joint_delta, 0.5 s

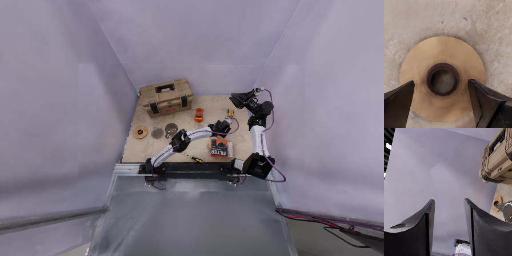R joints -16 71 61 28 -56 92, 351 -235 426, 74 66 16, 26 -6 -96, 37. L joints -64 147 126 -25 -17 -16, 316 -245 38, 55 -47 -69, -65 -76 -1, 69. Camera -162 16 961, 48 -1 -88, 0 -100 1

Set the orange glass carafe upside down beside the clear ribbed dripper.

R537574592363517329501 L532418513409519510501
